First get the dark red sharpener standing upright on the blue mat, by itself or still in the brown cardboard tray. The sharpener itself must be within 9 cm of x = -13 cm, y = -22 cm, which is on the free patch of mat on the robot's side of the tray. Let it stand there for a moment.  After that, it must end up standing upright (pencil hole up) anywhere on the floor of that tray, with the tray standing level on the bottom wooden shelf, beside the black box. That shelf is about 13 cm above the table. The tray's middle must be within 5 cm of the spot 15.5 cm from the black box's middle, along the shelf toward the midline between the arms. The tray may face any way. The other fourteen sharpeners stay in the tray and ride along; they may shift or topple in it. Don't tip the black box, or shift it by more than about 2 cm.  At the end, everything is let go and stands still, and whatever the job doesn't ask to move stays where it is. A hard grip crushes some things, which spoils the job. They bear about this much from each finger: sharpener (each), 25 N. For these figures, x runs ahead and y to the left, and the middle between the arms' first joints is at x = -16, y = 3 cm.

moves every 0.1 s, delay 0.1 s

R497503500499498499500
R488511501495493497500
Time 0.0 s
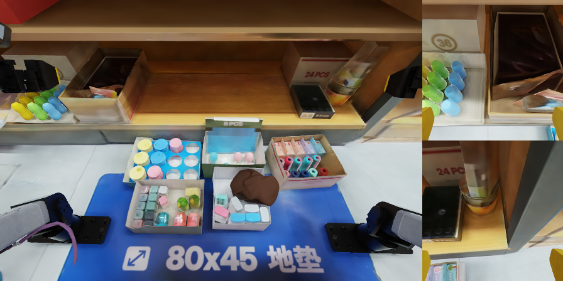C552 R620563342505558581600503492093 L392562351501553585600500499093

R476523501489485493500
R461537499482475489500
R451549492476466483500
R445556482472459478500
R442560470471452474500
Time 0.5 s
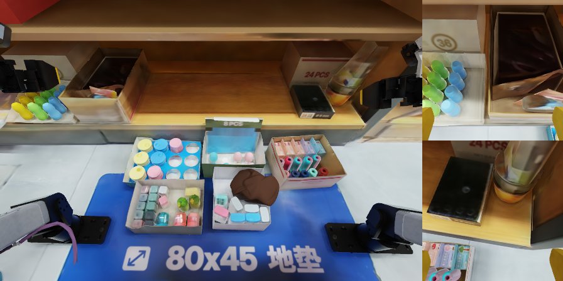C552 R606573344489571570598495520093 L392562351501553585600500499093

R445559459471446471500
R452556449472442469500
R462552441473440468500
R472545438475441469500
R484538439477445470500
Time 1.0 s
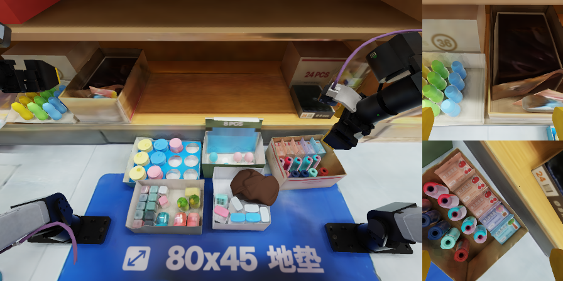C552 R580591333480593530554485583093 L392562351501553585600500499093

R495530445479451473500
R503522454483460477500
R509515465486472483500
R512509475490484488500
R513506482492491491500
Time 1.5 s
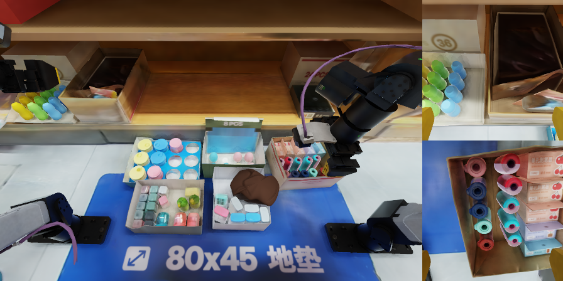C552 R572600319494600507501493600093 L392562351501553585600500499093

R512505485493495493500
R511505486493496494500
R510505486493497494500
R510505487493498494500
R509504488494498495500
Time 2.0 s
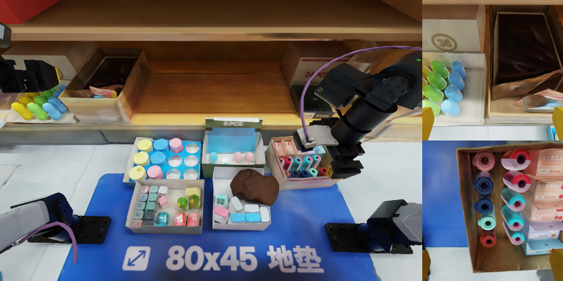C552 R573600318497600505496495600093 L392562351501553585600500499093

R506502491496499496500
R504501495498499498500
R501500498
hold
hold
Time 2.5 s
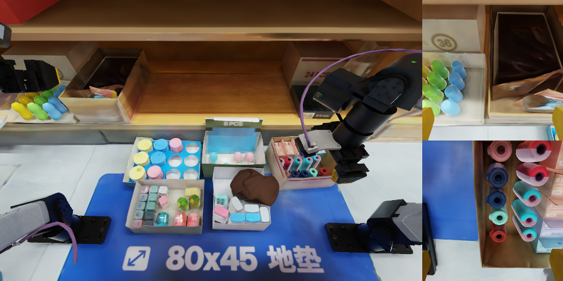C552 R575601315501600500494500600093 L392562351501553585600500499093

hold
R499504502503501502460
R498508504505501504460
R499518502506501504475
R499523503508502506495
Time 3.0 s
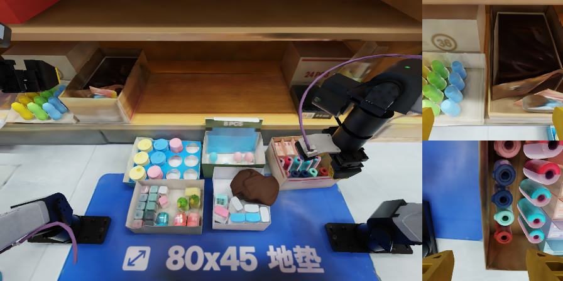C552 R576605314503600498494502600053 L392562351501553585600500499093

R498525504508502506500
R496524506508502506500
R493523510508502506500
R492522512507502505500
R492517511506502504500
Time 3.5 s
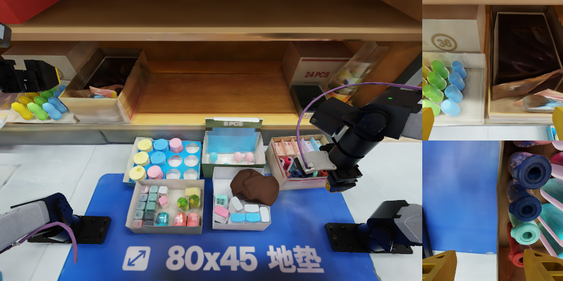C552 R579617310503600497494503600050 L392562351501553585600500499093

R493512510505502504500
R493507509504501503460
R494504509504501503460
R493501509504502503469
R495500507503502503489
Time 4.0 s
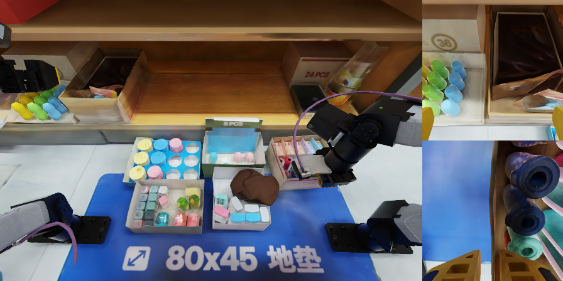C552 R579621311503600500494500600006 L392562351501553585600500499093

R496500505502502502500
R495500505502501502500
R495500504502501502500
R498495500501507502499
R500490495501512502499
R500484492501520502499
R499479489502527503499
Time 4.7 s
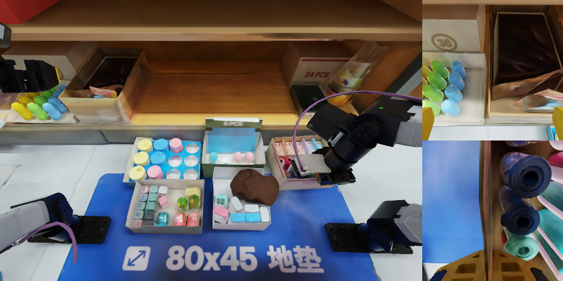C552 R579620311503600501498499600002 L392562351501553585600500499093

R497479487502531503499
R493479490504532504499
R489481494504532505499
R487482496504533505499
R483484498505533506499
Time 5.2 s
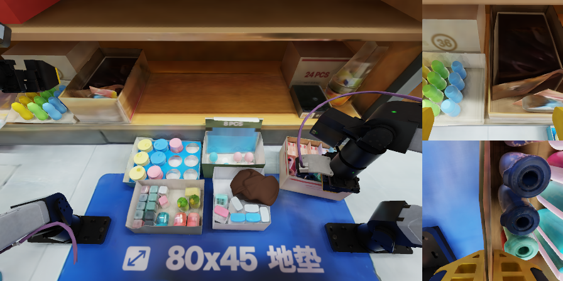C552 R580618305505600499529500596002 L392562351501553585600500499093

R480484499505532506499
R478485501505532506499
R476486502505532506499
R474487505505532506499
R471488508505532507499
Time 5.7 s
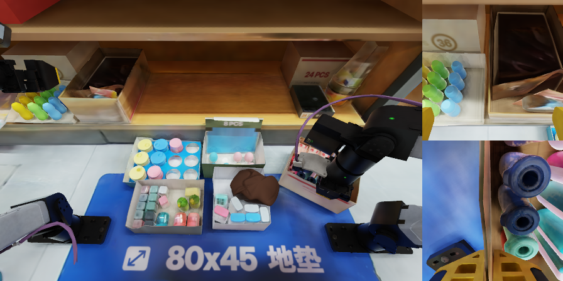C552 R576617300505600498558499581002 L392562351501553585600500499093

R470489511505532507499
R469489512505531508499
R469490514505531508499
R469491515505530507499
R471494518505529507499
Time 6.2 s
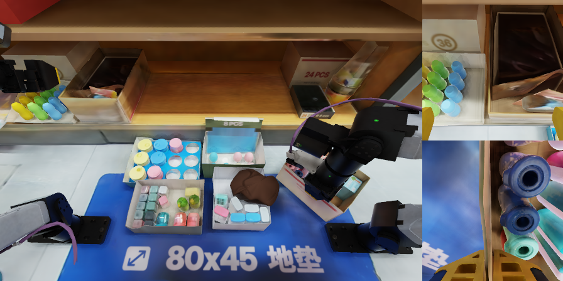C552 R571618299504600497581498558002 L392562351501553585600500499093

R473495520506528507499
R479499518505523506499
R483501516505518505499
R488501513504511504499
R492502508503507503499
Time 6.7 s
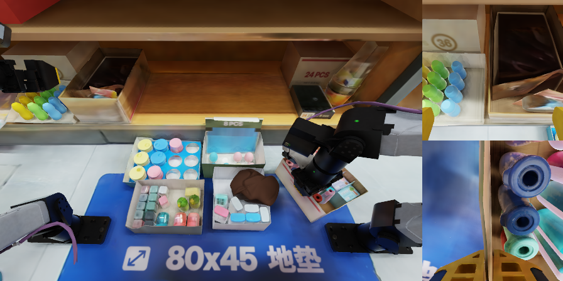C552 R566620301503600498593498537002 L392562351501553585600500499093

R493501506502505503499
R493501506502504503499
R493501506502504503528
R493501506502504503528
R494500505502504502519
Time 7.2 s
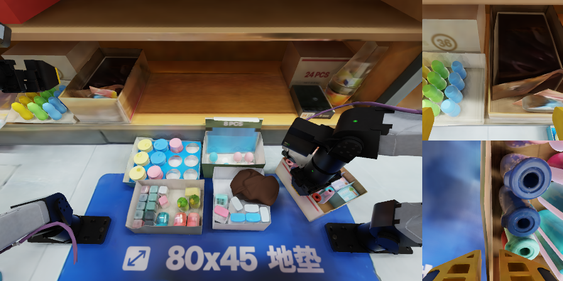C552 R566621302503600499594498535019 L392562351501553585600500499093

R496500504501503502500
R497500503501503501500
R498499503
R498496504506502503500
R499492505512502505500
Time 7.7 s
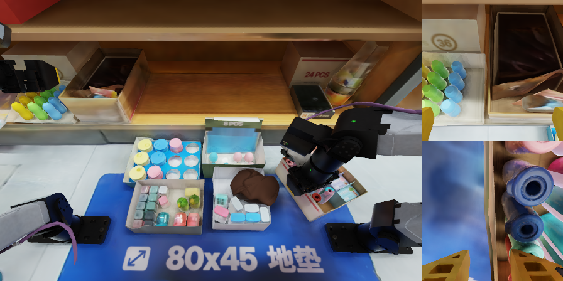C552 R565621303501600500595499532028 L392562351501553585600500499093

R500487504520502507500
R502483504526502509500
R501482504529503510500
R503485506529504511500
R503487507529506511500
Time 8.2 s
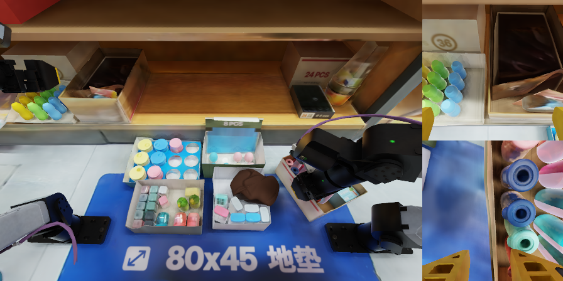C552 R565618301493597521595500532028 L392562351501553585600500499093

R503488509530507512500
R501487509530507513500
R501486509530508514500
R501485509530508516500
R502484509530509517500
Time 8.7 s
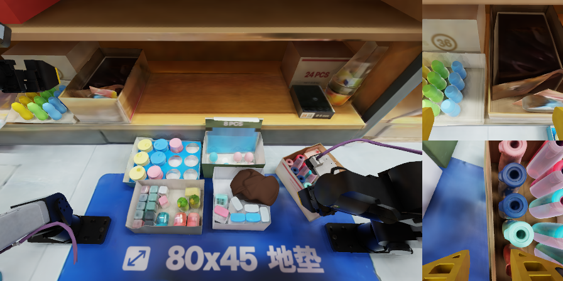C552 R567618299482585550595501532028 L392562351501553585600500499093

R503486507529507515500
R503488507526506513500
R504489508522505510500
R504492508517504506500
R504494506513501502500
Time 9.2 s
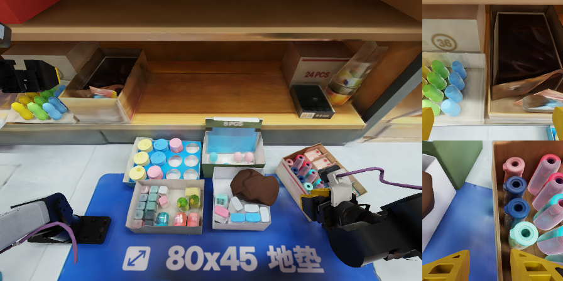C552 R566617297471566569594507532028 L392562351501553585600500499093

R504496503511498499500
R503497502510496497500
R504496503509497497500
R505495505508498497500
R505494506507499498500
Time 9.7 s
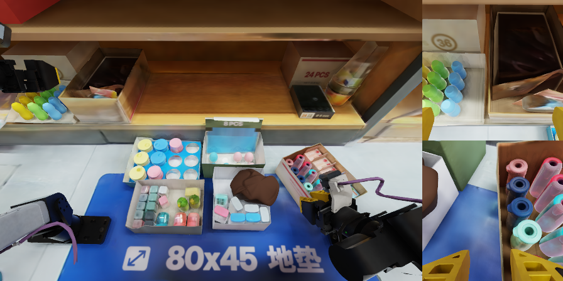C552 R566618296470562572594505535028 L392562351501553585600500499093

R505495506507499498500
R505495506507499498500
R505495506506499498500
R505495505505500498500
R503496504504500498500
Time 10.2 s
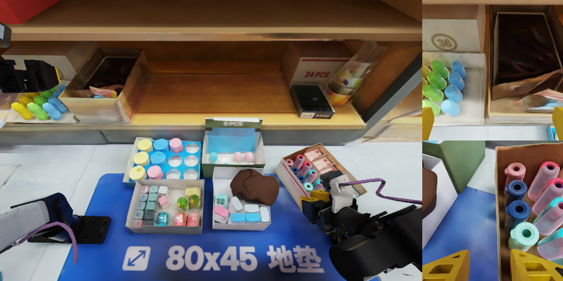C552 R566617296470560574594504535028 L392562351501553585600500499093

R502498503503500498500
R500498501
hold
hold
hold
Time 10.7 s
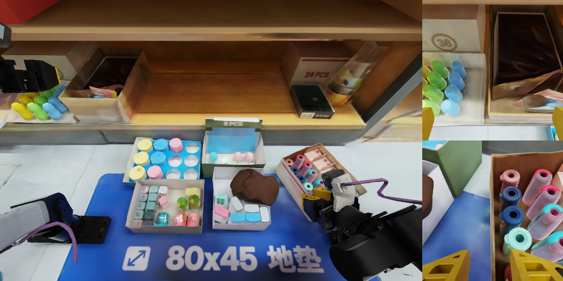C552 R567616297471558576594501535028 L392562351501553585600500499093

hold
R499505503499500502500
R499510506498500503500
R499510505
R496506502498500503500
R495505498498499502471
R496505498497500502471
